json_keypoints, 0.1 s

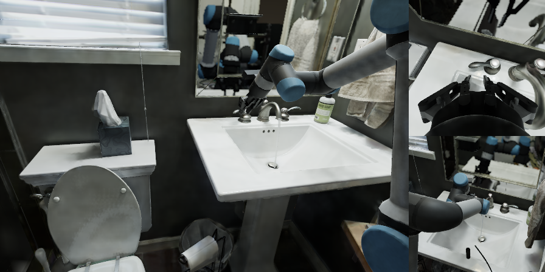R 704 82 205, 49 8 -87, 17 -99 0, 33. Camera -76 580 512, 83 -33 -44, -35 -94 5
{"arm": {"points": [645.8, 71.5, 308.7, 700.1, 107.4, 204.5, 708.9, 55.6, 204.5]}}

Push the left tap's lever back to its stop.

{"arm": {"points": [652.0, 73.9, 299.0, 709.1, 93.3, 194.8, 712.3, 73.6, 194.8]}}
